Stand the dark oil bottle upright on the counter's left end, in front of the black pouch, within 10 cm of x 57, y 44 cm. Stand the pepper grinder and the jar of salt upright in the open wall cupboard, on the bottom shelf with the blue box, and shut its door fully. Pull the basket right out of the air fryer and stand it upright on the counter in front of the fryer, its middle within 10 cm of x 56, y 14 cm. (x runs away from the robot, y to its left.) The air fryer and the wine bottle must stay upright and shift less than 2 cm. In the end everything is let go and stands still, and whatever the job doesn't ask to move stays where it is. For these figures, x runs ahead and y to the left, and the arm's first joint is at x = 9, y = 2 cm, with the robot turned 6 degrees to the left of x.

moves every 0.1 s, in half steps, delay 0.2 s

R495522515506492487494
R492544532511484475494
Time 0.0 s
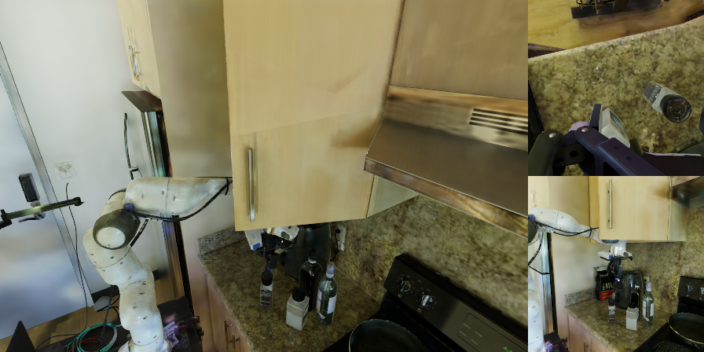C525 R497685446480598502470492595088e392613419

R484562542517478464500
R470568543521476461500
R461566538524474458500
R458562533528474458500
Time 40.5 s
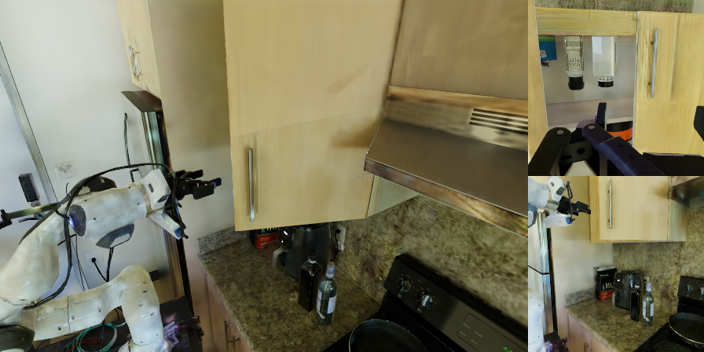C525 R461588429566508575425498566080e330663374

R518544415501494496500
R531546418501494496500
R527534444499494496500e511506484
R535532450499492496500e518498480
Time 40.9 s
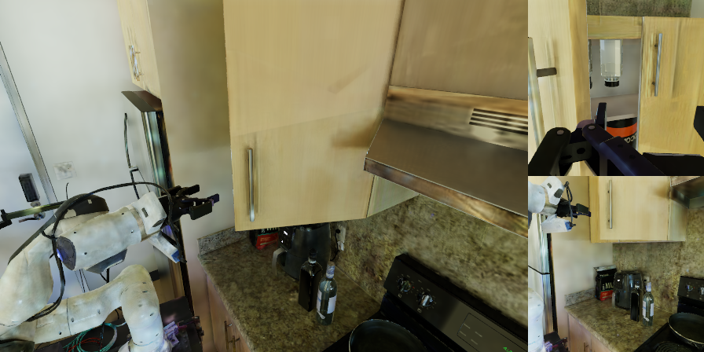C525 R462594415564505577423497564080e329668372

R543532451499492496500
R544528455501492496500
R556532454503492495500
R567536456503490495500
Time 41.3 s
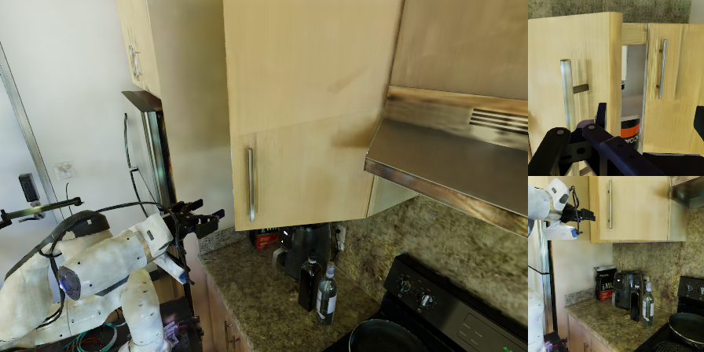C525 R467600407561503579421498561080e332670368

R565536458501492496500e543482469
R574540461501492496500e548478466
R578542462503492495500
R570532472501494496500
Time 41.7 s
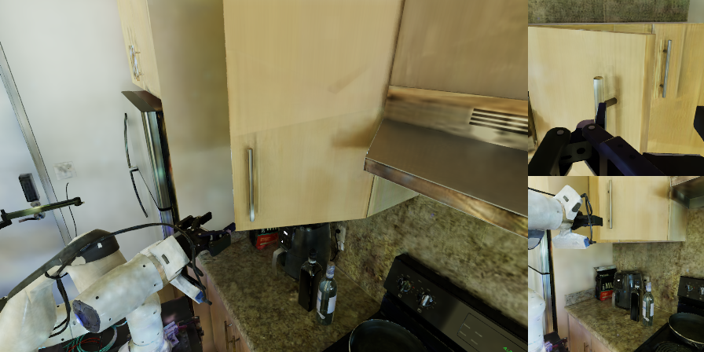C525 R476607400557499582418497557080e338670362

R571530480503492495500
R569526486503494493500
R567524489503494493500e550480474
R557518491503496495500e539478482
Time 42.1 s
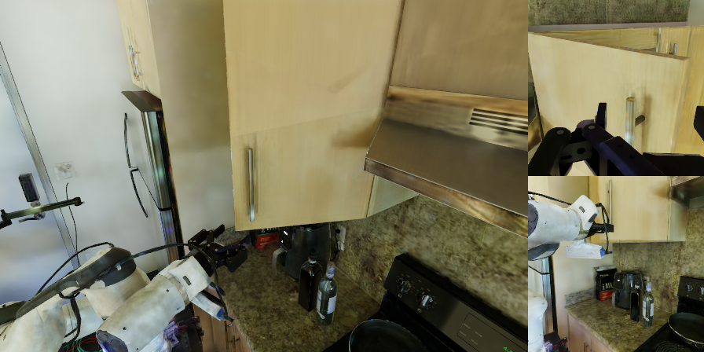C525 R483612397553496585415498553080e343670358

R553510498
R548504505502502498500
R543502510
R543500510502504498500
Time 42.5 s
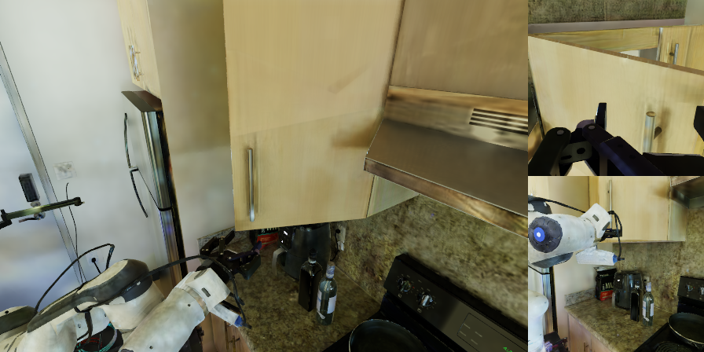C525 R489615397550493586413498550080e348670355

R540502508
R540502506
R538502507502502498500
R538502507
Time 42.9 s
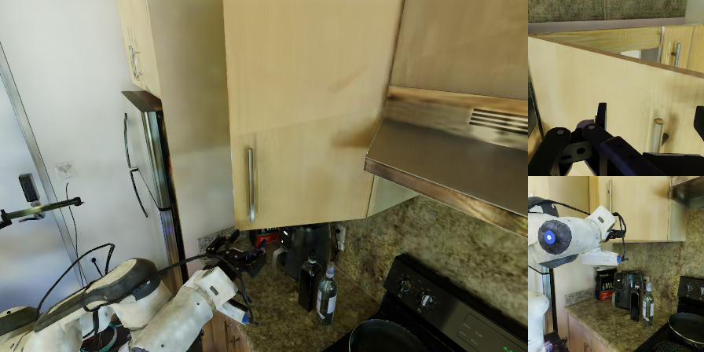C525 R492615399549492587413498549080e351669353

R533500504
R529498500
R524498497
R524498495500506498500
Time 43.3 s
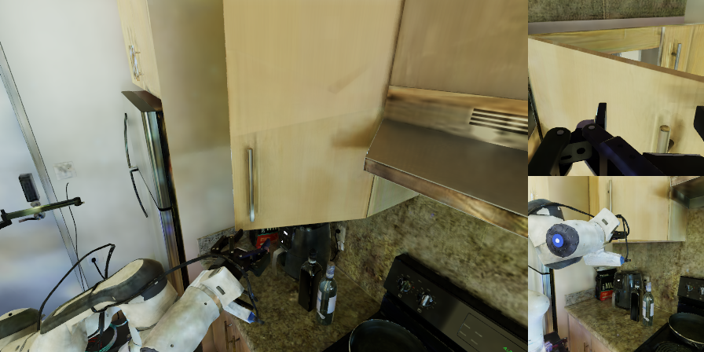C525 R494615401548491587412498548080e353668352

R520500496
R514500499
R508500500
hold
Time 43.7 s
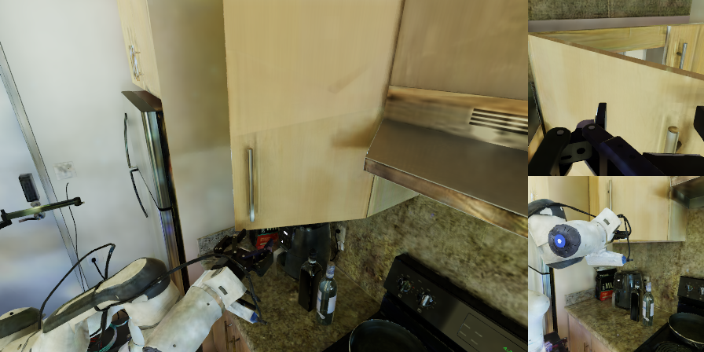C525 R497615400550491586414499550080e354667352

hold
hold
hold
hold
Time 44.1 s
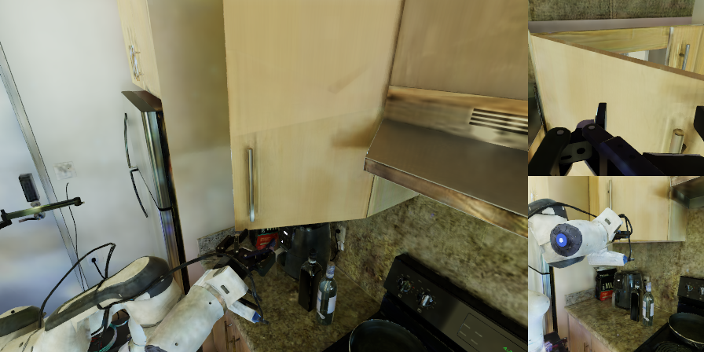C525 R497615401550491586414499550080e354666353

R489500529498500500500
R483500558495500503500
R482500571495500503500
R481502587493502504500
R482506591491506506500
R482510583493506507500
R483512591492508510500
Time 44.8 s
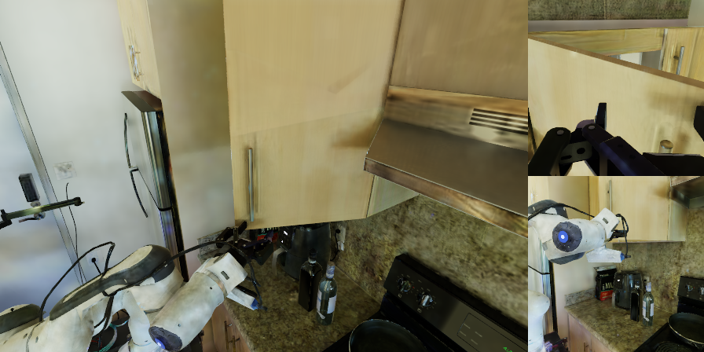C525 R495614412550493586414502550080e353665354

R486512595492508510500
R490512584492508510500
R493512589494510509500
R498512590494512509500
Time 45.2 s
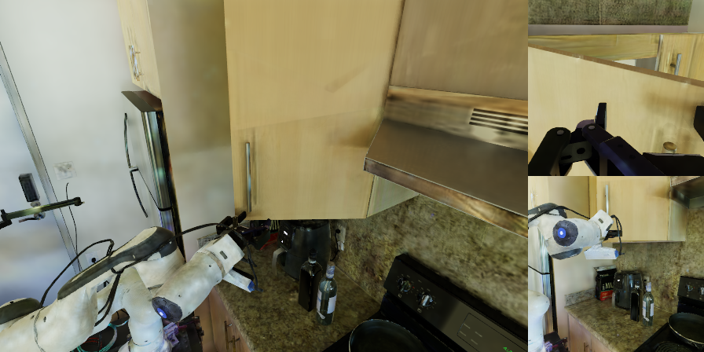C525 R494614423552496585415502552080e352662356

R498512582494512509500
R503512585494512509500
R508512590494512509500
R510510580495512507500
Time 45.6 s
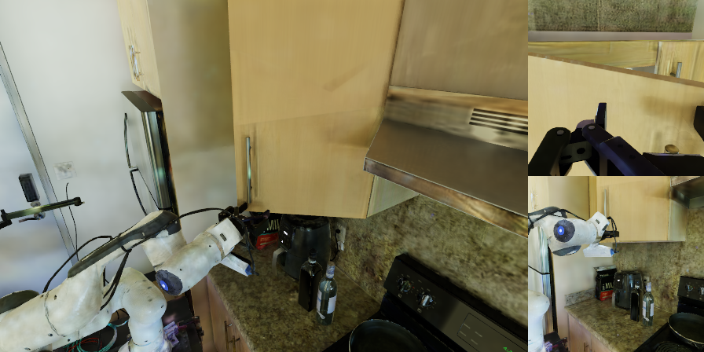C525 R495614436556500583417502556080e353657358

R515510587495512507500
R520508592495512507500
R518506582497512507500
R523506585497512507500
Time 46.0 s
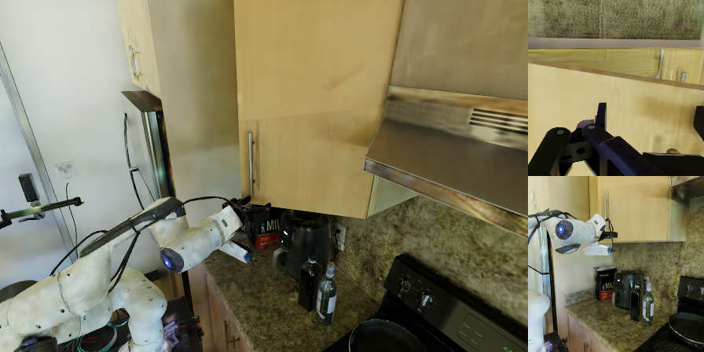C525 R497614447561503579421501561080e356650361

R527506586497514507500
R525504577497512507500
R532504579497514507500
R541502582497516507500
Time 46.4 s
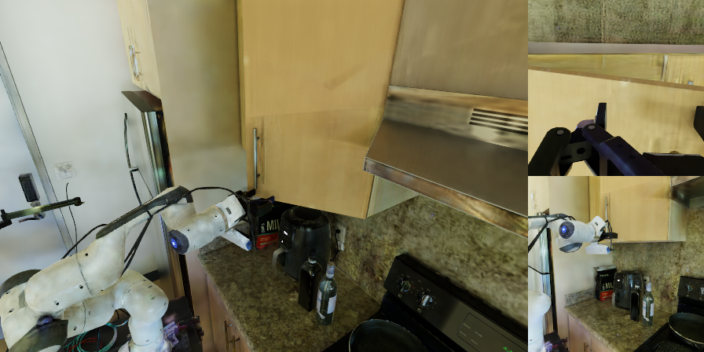C525 R501615459565506575424501565080e362643364

R539496572499514504500
R546494577499516504500
R552492577501516504500
R548490568501514504500
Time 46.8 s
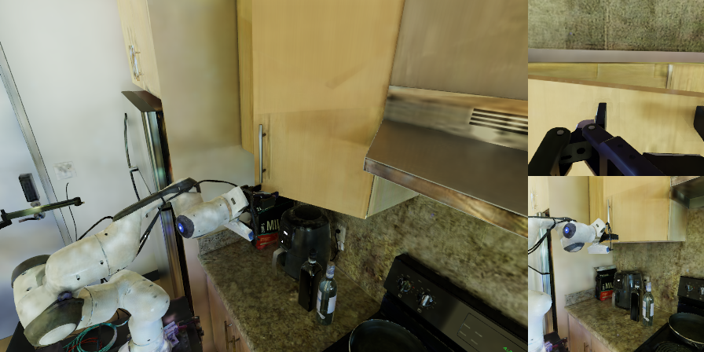C525 R506616470570508571429502570080e370634369

R557490570501516504500
R563490571502518502500
R557488562502516502500
R565488562502516502500
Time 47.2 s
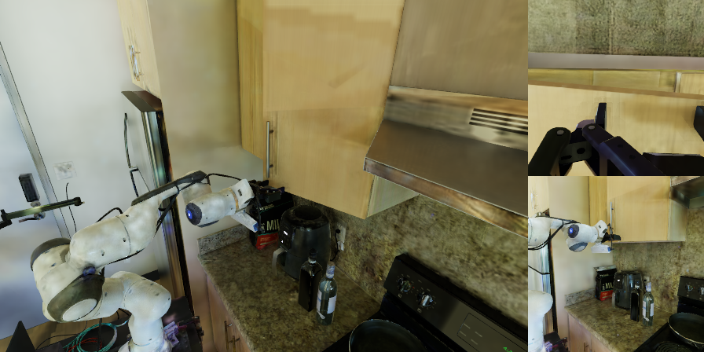C525 R513617480575510565434502575080e379626377

R566488556504516501500
R567486550504516501500
R550486535504512501500
R544484528504514501500
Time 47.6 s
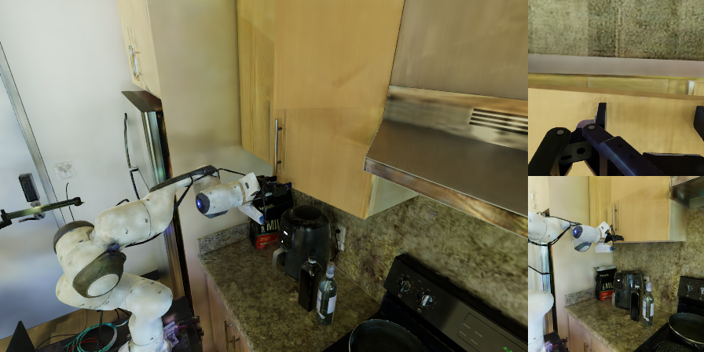C525 R521617489579510560439502580080e387620387

R539482521506514501500
R536482519506514501500
R530482518506512499500
R525484515506508499500
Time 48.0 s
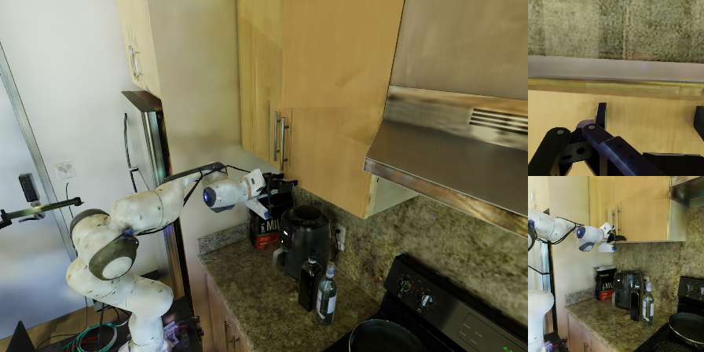C525 R527617493583511555444502583080e392617396

R521486512506506499500
R516486507506502501500e504496520
R513486506e503496514
R513488504
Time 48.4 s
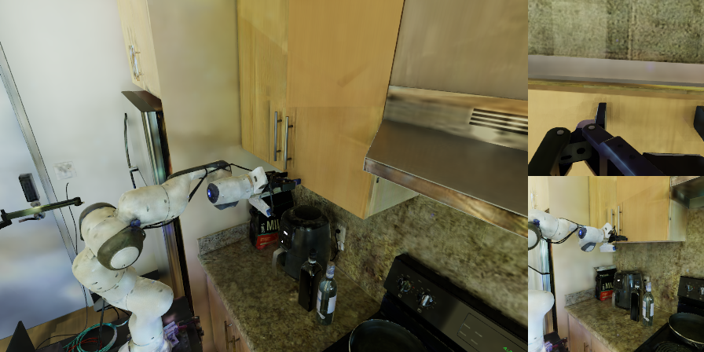C525 R530617496584510553447502585080e394615401

R513490502
R513490502
R511490502
R509488504
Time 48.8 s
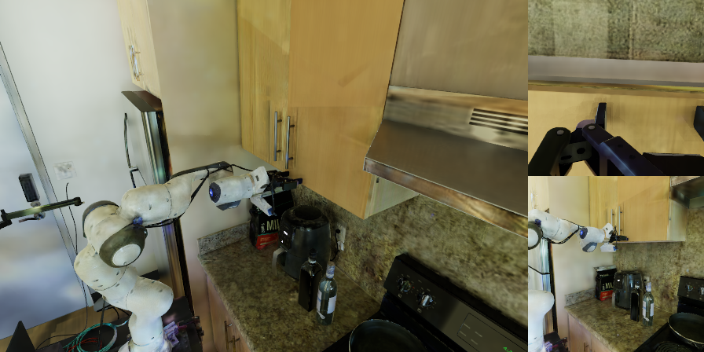C525 R532617496585510552448502585080e395615403

R505488505
R503488504
R501488504
R500488502
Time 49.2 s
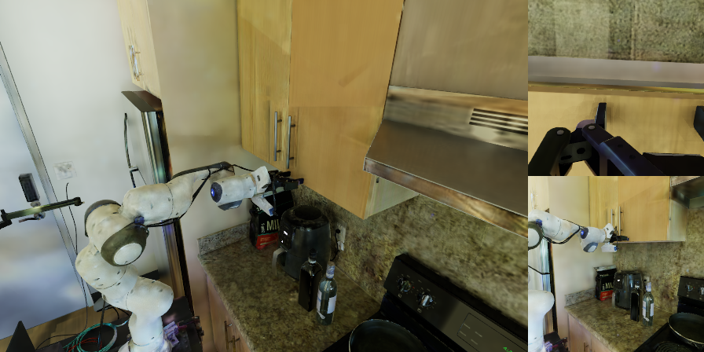C525 R533617496585510552448502585080e395615404

R500488502
R500490502
R498494502
R498494502
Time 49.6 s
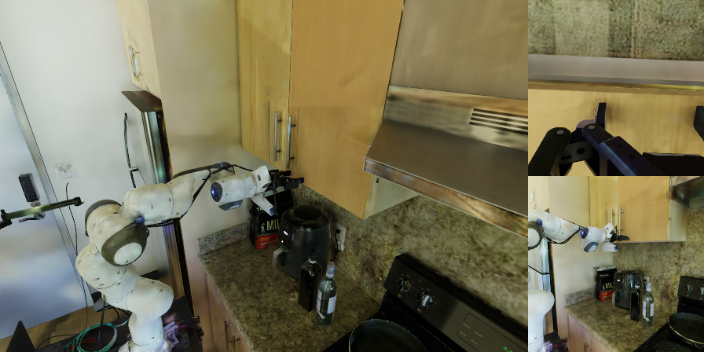C525 R533616496585510552448501585080e395615404

R498494502
R498494502
R498494502
R498494502
R498494502
R498494502
R498494502
R498494502
R473498485500494502508
R447502470501488506508
R426506458502484508505
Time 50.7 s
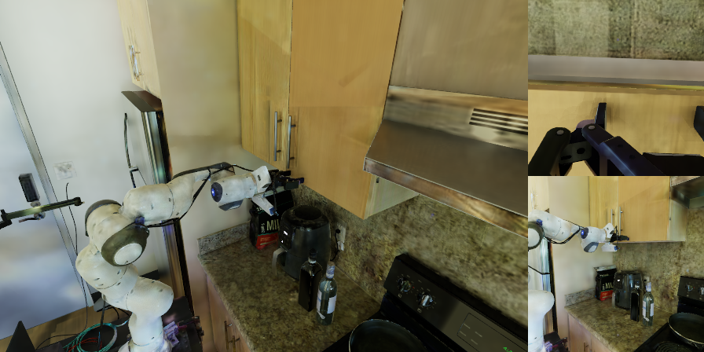C525 R533616496585509552448501585082e394615403

R426536445498482513500
R431562440495482517500
R442578444492482520500
R462588453488486521500
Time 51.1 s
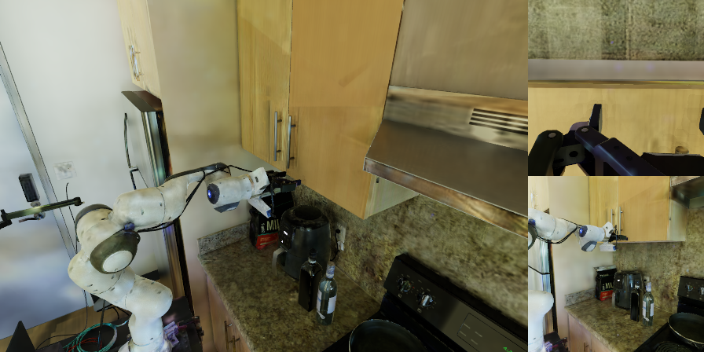C525 R528618491581514557443498582088e389616397

R480590459486490521500
R495594464484492524500
R495572475487494517500
R506570476485498517500
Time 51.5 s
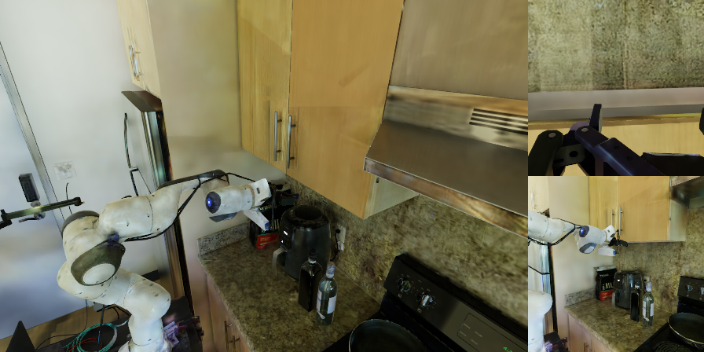C525 R526631484575527560439495579088e384618393

R512576477484498520500
R522588475480500522500
R520570480485500517500
R525568481484502520500
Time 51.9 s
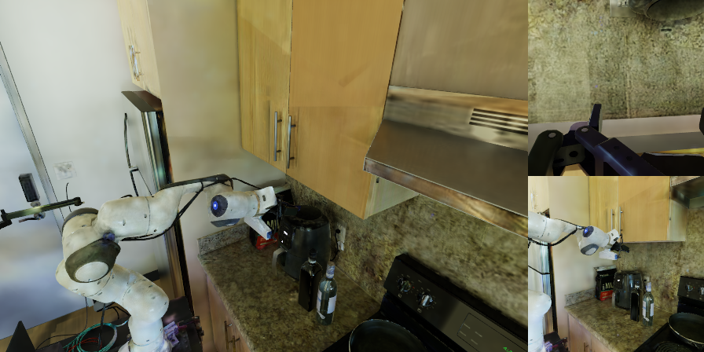C525 R528642480571538559438494578088e382617396

R527570480482502522500
R530578476480504524500
R533586471479506527500
R533590471477508529500
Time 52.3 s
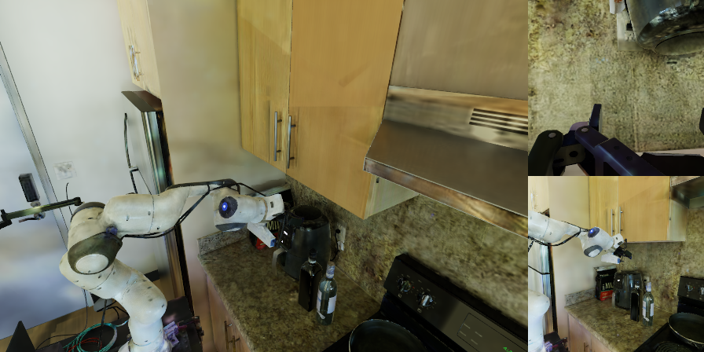C525 R532653477567550556439494579088e383615402

R532586475479508527500
R530586476477508527500
R526584476479508527500
R524578477478508525500
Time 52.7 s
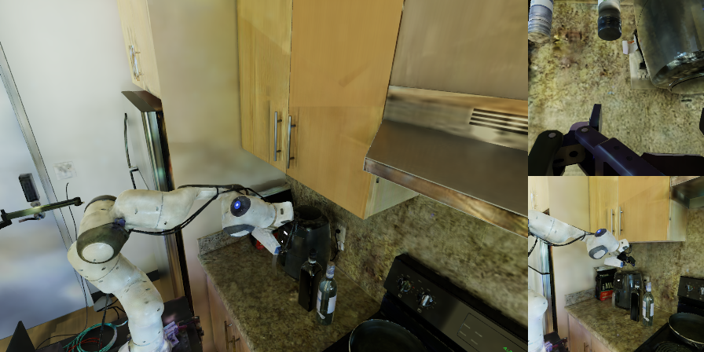C525 R536666472560564547442495581088e387614409

R517552484485506517500
R514542489489504515500
R509536492491504514500
R506534491490504512500
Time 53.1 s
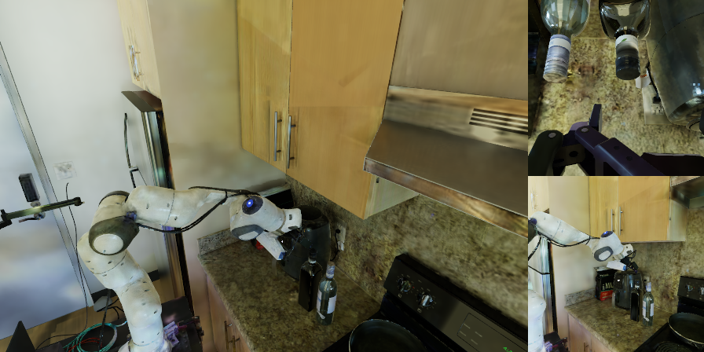C525 R539676469555574539445496584088e392613414

R506532491490504512500
R505526493492504510500
R503522495494504509500
R501520496493502507500
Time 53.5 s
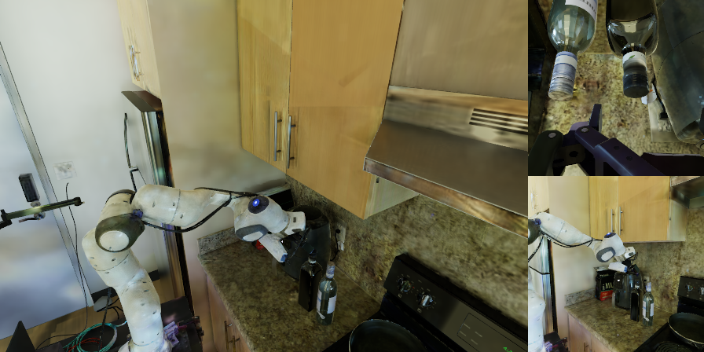C525 R540682468551579534447497585088e395613417

R501518496493502507500
R501518496493502507500
R502514498495502507500
R500508500
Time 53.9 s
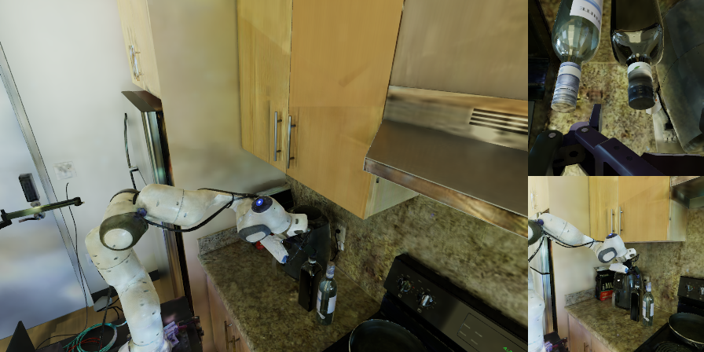C525 R541685467549581531448499585088e397613419

hold
hold
R494498501
R496498501
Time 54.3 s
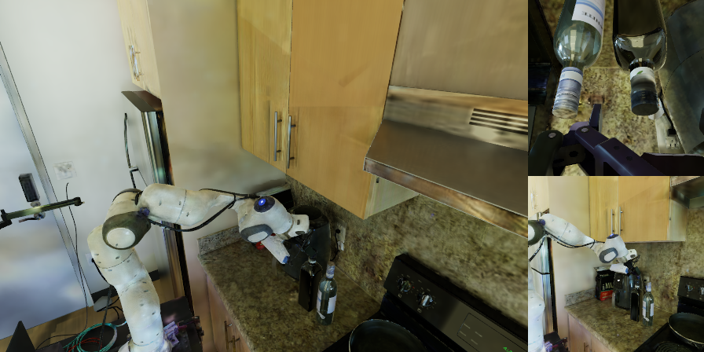C525 R541686467548582530448499586088e398613419

hold
hold
hold
hold
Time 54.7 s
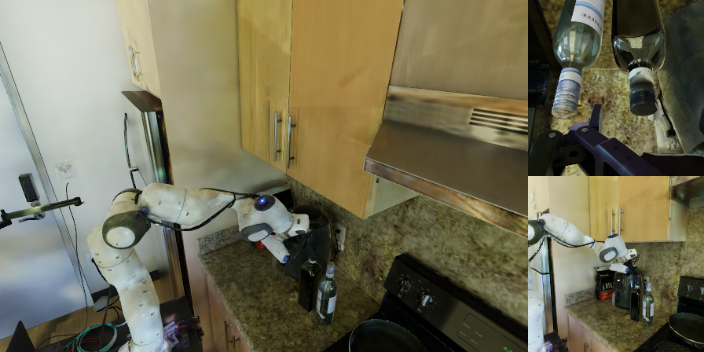C525 R541686467547583530449498586088e398613420

R512524510500500500478
R526546519498500500478
R526546519498500500482
R538550525498502500491
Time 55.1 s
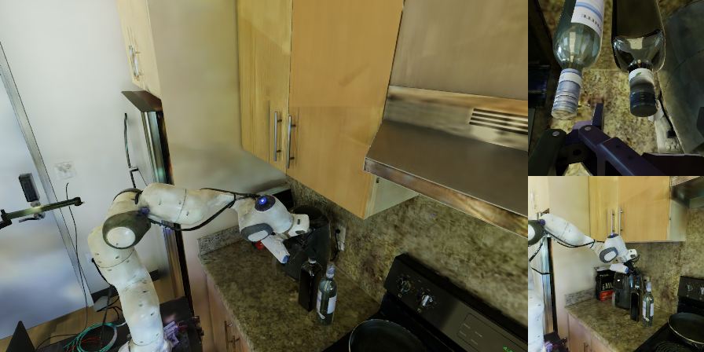C525 R541689467546584529449499586070e400613421

R540546527
R540540529
R533528524
R531524522
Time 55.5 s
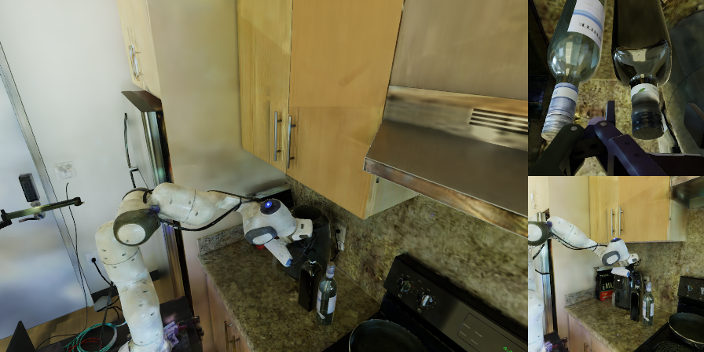C525 R545695469545585527449499586065e404614424

R526520519
R524518518501500494500
R524516516
R522514516
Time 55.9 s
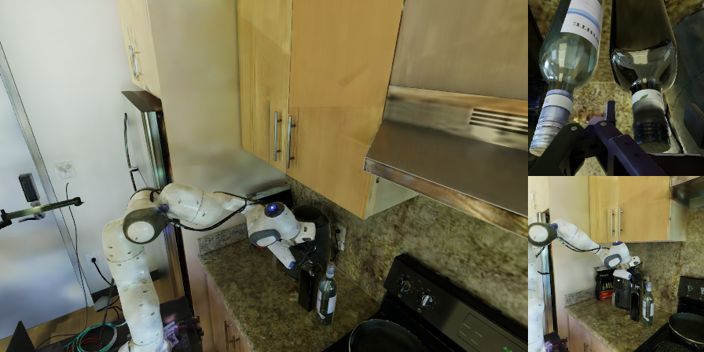C525 R548700471545586526450499587065e408615427

R521514514
R521514514
R519512513
R515506511
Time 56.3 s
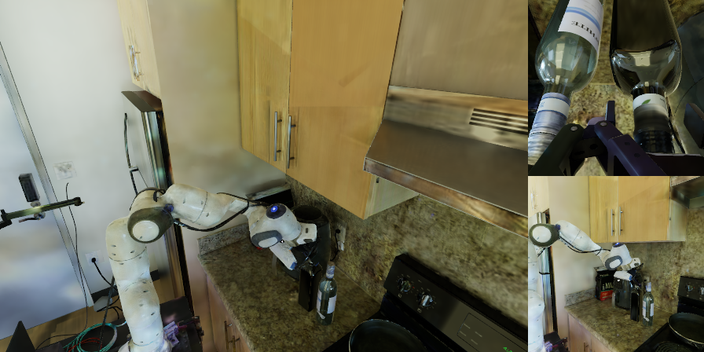C525 R549702472545586526450500587065e410616428

R512502510
R510498510503498495500
R510496510503498495500
R510498508503498495500
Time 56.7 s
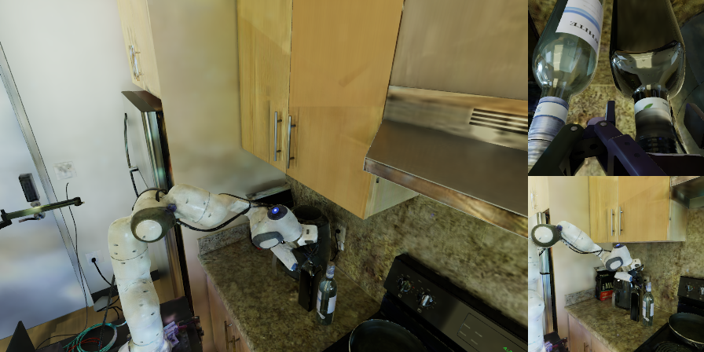C525 R550703472545586525451500587065e412616429

R507498507
R505500503
hold
hold
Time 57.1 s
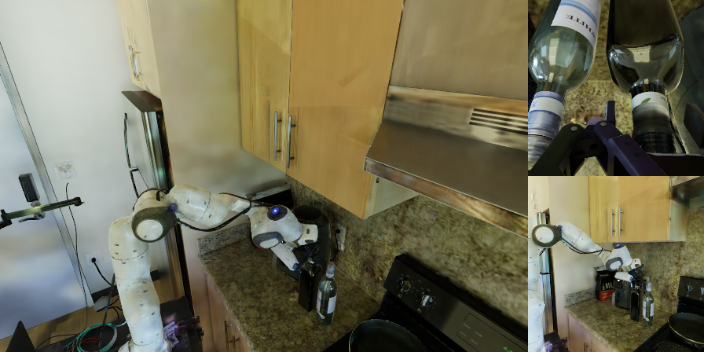C525 R551703474546585527450500587065e412616430

hold
hold
hold
hold
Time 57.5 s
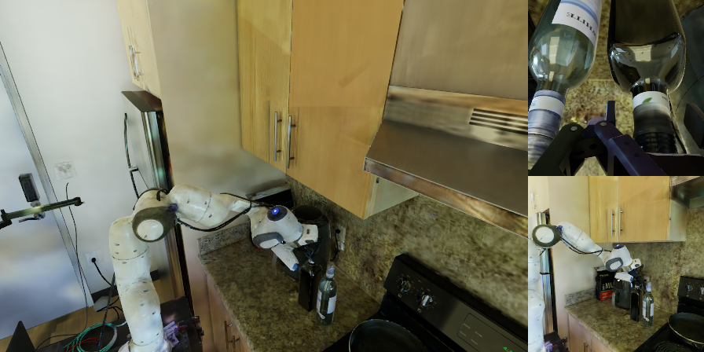C525 R551703474546584527450500587065e412617430

hold
R500500500500500500460
R500500500500500500460
R500500500500500500460
R500500498500500500460
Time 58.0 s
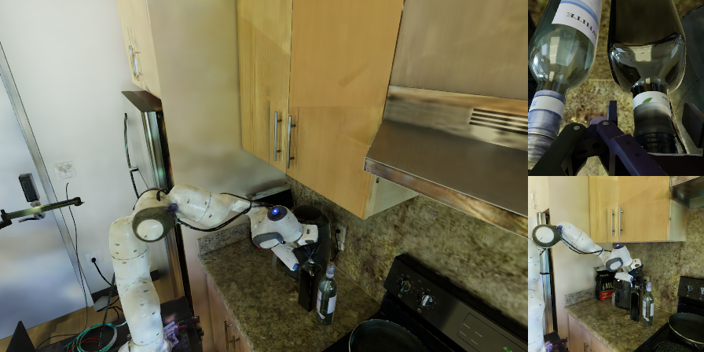C525 R551703474546584527450500587053e412617430

R500500500500500500460
R500500500500500500466
R500500500500500500470
R500500500500500500470
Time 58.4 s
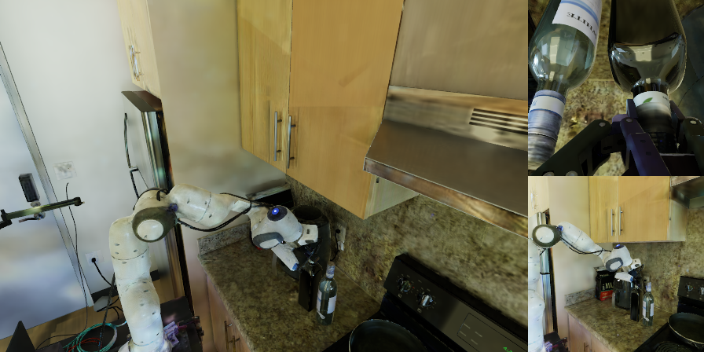C525 R551703474546584527450500587030e412617430

R500500500500500500470
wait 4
R496478501
R493454504
R467446519500498500490
R443436532500496500490
R428432537
R409430536504496497490
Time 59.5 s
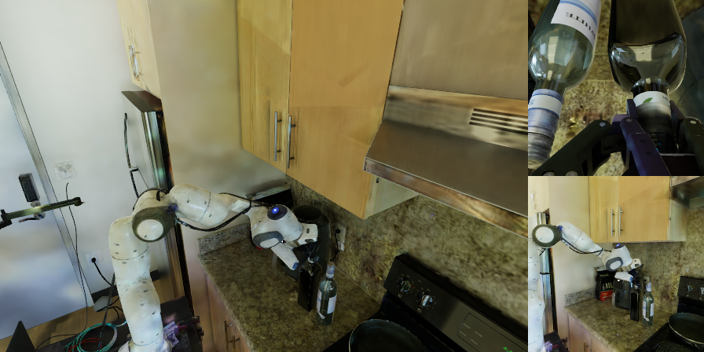C525 R549702475545585526449501586030e411616429

R396432533504496497490
R401438524504496497490
R396442521504496497490
R394446519505496497490
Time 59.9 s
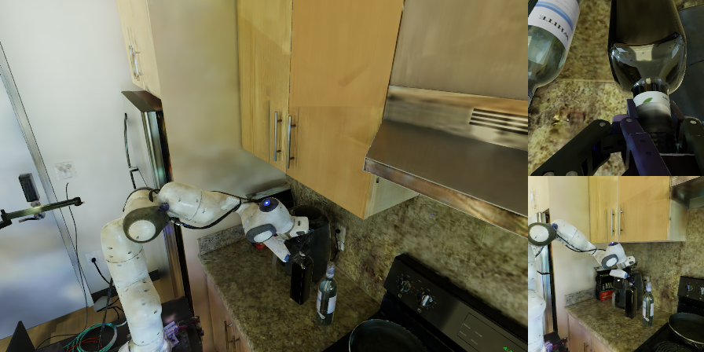C525 R538698482544585528446501584030e403614425

R398448518503496495490
R394450523503496495490
R393450525503496495490
R410452520505496495490
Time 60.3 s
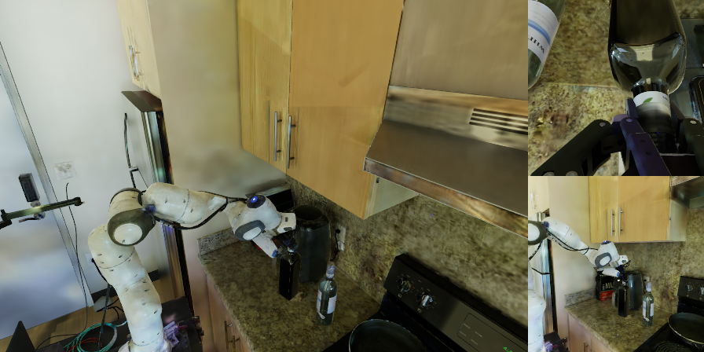C525 R525697487542586530443500582030e395613420

R411452522505496493490
R409452524503496493490
R427454521503498493490
R426454529503498493490
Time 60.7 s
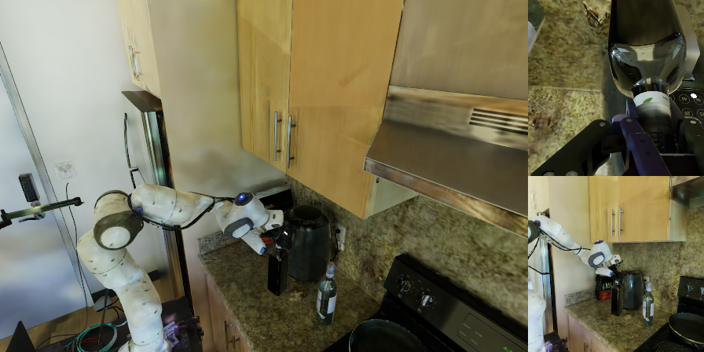C525 R514696491541586532440499580030e388613416

R425456535503498493490
R435456531503498493490
R433458542503498493490
R432458548502496491490
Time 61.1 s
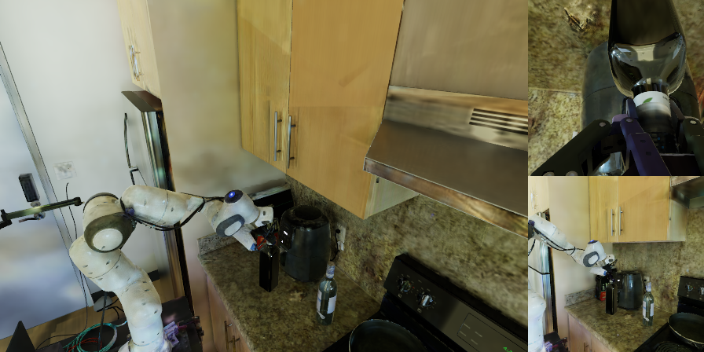C525 R504696497540585533438499578030e383613414

R440458547502498491490
R439458553502498491490
R440458559504498491490
R441458563504496491490
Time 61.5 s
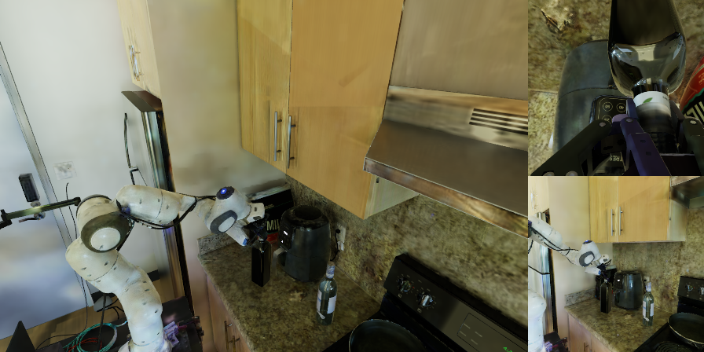C525 R495696505539586534435499576030e380613414

R440458567504496491490
R443458571504496491490
R445458572504496491490
R465458552504500491490
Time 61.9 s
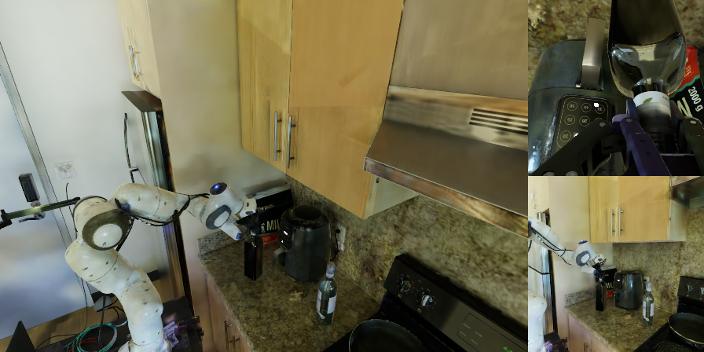C525 R485697516537586536432499573030e379613414

R468460555504500491490
R469460561506498491490
R475460558506498491490
R469462571506498491490
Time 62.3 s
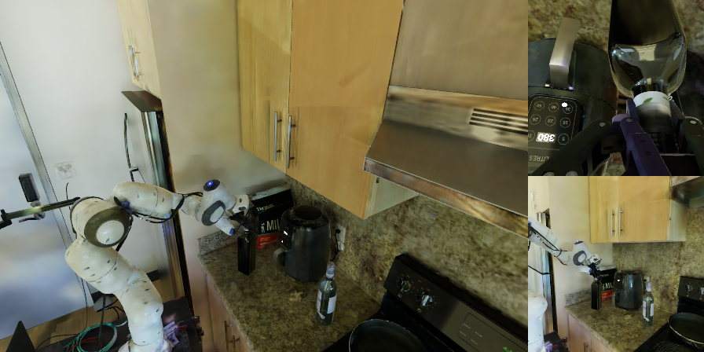C525 R477697524536586537430499571030e378613416

R467464578506498491490
R475462568504498491490
R472464573506498491490
R471466577506496491490
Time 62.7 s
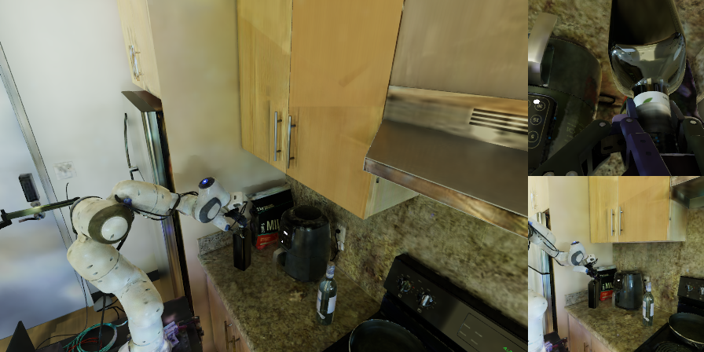C525 R470697532535585538428499569030e378613418

R479466567506498491490
R474470573507498493490
R472472575507498493490
R475470568507498493490
